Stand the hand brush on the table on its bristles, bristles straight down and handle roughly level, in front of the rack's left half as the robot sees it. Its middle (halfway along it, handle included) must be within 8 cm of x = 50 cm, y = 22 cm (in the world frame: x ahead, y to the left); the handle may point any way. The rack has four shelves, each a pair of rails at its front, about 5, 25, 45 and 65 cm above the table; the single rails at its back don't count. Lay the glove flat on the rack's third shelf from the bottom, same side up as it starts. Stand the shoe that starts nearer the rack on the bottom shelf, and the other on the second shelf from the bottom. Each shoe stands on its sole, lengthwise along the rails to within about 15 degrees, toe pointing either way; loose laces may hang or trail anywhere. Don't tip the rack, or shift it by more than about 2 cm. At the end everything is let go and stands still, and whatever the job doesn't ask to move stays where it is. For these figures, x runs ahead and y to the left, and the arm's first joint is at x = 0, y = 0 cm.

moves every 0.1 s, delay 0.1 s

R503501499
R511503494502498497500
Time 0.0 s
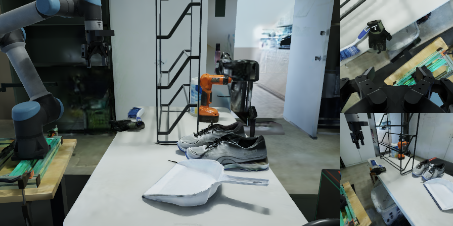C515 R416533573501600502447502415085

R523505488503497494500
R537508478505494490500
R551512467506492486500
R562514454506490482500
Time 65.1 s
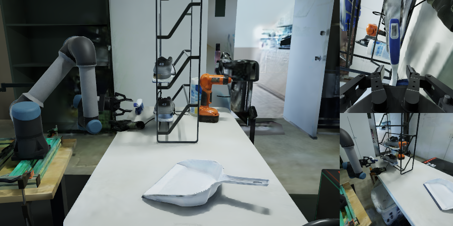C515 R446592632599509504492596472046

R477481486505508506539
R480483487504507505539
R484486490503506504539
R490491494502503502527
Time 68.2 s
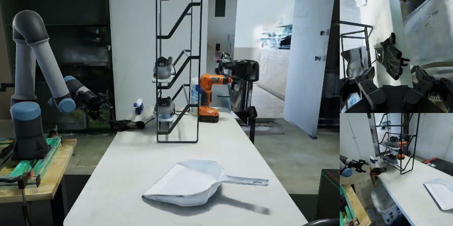C515 R420597597577553465449585516085

hold
hold
hold
hold
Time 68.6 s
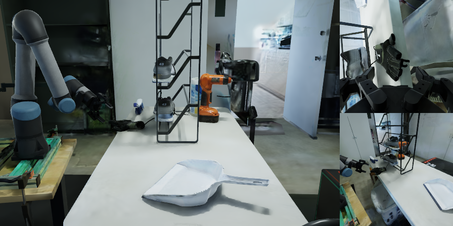C515 R420597597577553464449585516085

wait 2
R505502499
R510504497
R514506495
R517508494
R518509494
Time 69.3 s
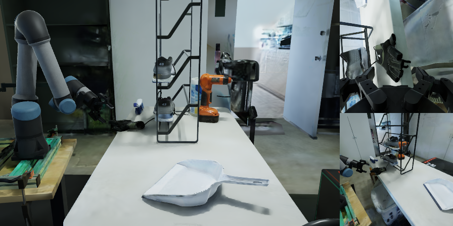C515 R422597596577553464449585516085

R519509493
R519509493
R519509493
R519510493
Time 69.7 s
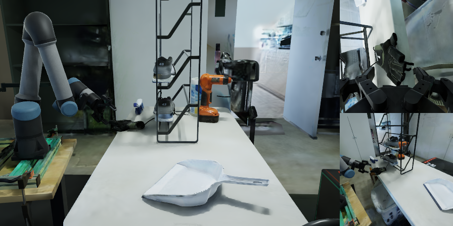C515 R426599594577553464449585516085

R519510493
R518509494
R516508495
R513507496
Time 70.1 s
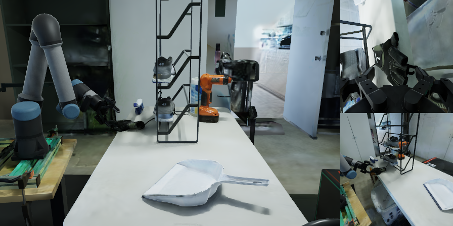C515 R431601593577553464449585516085

R511506496
R508504497
R505503498
R503502499501500500460
